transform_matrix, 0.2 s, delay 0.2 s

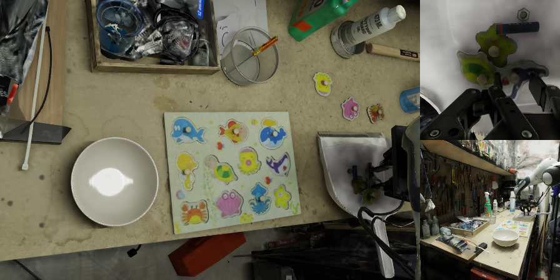R 459 -631 25, -14 -10 -99, 96 -26 -11, 39. Camera 444 203 715, 13 -48 -87, -6 -88 48
matrix: 0.246 0.960 -0.136 0.459 0.961 -0.260 -0.096 -0.631 -0.127 -0.107 -0.986 0.025; gripper: 0.039

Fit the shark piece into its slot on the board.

matrix: 0.248 0.959 -0.133 0.459 0.961 -0.261 -0.092 -0.630 -0.123 -0.105 -0.987 0.027; gripper: 0.038
